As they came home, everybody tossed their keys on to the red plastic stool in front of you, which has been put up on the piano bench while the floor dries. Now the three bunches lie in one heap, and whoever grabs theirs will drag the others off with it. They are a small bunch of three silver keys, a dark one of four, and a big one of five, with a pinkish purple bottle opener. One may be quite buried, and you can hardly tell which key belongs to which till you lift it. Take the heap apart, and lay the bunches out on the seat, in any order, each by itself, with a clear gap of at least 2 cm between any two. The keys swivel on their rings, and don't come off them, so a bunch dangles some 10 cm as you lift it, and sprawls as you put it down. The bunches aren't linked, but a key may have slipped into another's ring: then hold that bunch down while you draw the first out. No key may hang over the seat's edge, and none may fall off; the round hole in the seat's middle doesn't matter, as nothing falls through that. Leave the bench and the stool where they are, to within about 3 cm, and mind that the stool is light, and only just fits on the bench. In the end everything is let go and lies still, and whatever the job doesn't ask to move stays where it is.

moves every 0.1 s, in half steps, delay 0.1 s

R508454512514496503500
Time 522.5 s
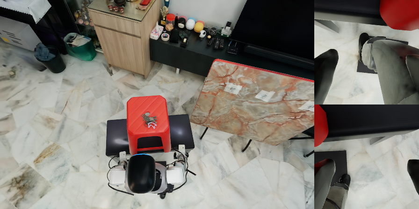C561 R548851330508589545600492498076e535768288 L441859317502590543598491515077e445773285

R514408523527492505500
R511362555541490508500
R507346579547488511500
R514352564545490509500
R520356551543492509500
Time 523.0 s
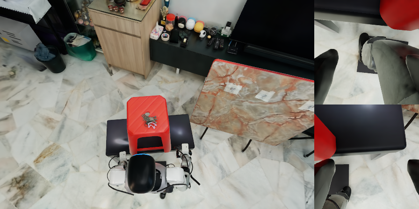C561 R551832333501579561600496503076e539769269 L441859317502590543598491515077e445773285

R517356546543492509500
R518356544543492509500
R514356544539488508500
R512356541535486507500
R507358538520478504500
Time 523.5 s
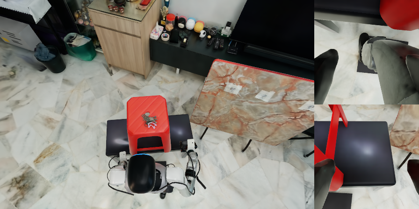C561 R554804343490558581599501511076e544765264 L441859317502590543598491515077e445773285

R503362535508472502500
R495362536500468500500
R489366533498468502500
R486370532496468501500
R486370532496468501500
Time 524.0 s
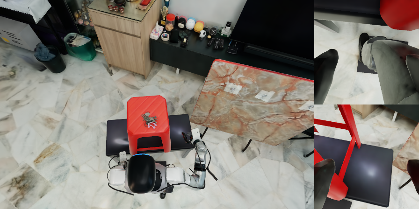C561 R553775352471555578594500535076e557756273 L441859317502590543598491515077e445773285

R486374530496468501500
R488378528495470503500
R477390526493468503500
R467400524493468503500
R451420519492470498500
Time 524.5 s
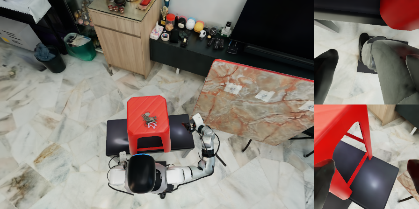C561 R547747360451557566580500560076e566737290 L441859317502590543598491515077e445773285

R442434515491472496500
R435454508489476492500
R436470504488482489500
R447482502490490490500
R442486503492490490500
